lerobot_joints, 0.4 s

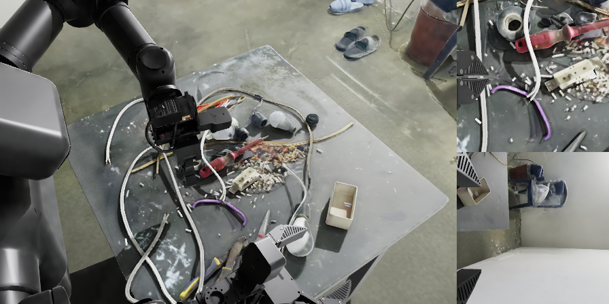R joints 7 -6 -11 -160 -18 73 3, 476 -225 232, 94 16 -29, 16 -99 -2, 108. L joints 76 126 66 -129 168 16 73, 324 123 78, 0 0 -100, -6 -100 0, 3. Camera 183 -428 897, 26 57 -78, 92 -40 1
{"right_j1.pos": 7.3, "right_j2.pos": -6.3, "right_j3.pos": -10.9, "right_j4.pos": -159.7, "right_j5.pos": -17.6, "right_j6.pos": 73.4, "right_j7.pos": 3.1, "right_grip.pos": 100, "left_j1.pos": 76.3, "left_j2.pos": 126.1, "left_j3.pos": 66.4, "left_j4.pos": -129.2, "left_j5.pos": 167.5, "left_j6.pos": 16.0, "left_j7.pos": 73.2, "left_grip.pos": 2}

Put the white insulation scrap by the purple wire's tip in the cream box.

{"right_j1.pos": 7.3, "right_j2.pos": -6.3, "right_j3.pos": -10.9, "right_j4.pos": -159.7, "right_j5.pos": -17.6, "right_j6.pos": 73.4, "right_j7.pos": 3.1, "right_grip.pos": 100, "left_j1.pos": 76.8, "left_j2.pos": 128.8, "left_j3.pos": 67.3, "left_j4.pos": -124.4, "left_j5.pos": 163.1, "left_j6.pos": 17.7, "left_j7.pos": 68.5, "left_grip.pos": 0}
